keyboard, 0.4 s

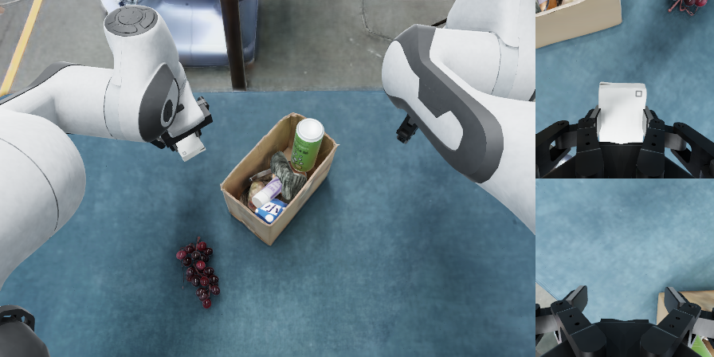R 282 646 389, 0 100 0, -67 0 -74, 85. L -175 719 397, 2 100 1, -83 2 -56, 42. Camera 885, 0 92 39, 100 0 0

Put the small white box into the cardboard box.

L> d62 r40 s25 q7 x40
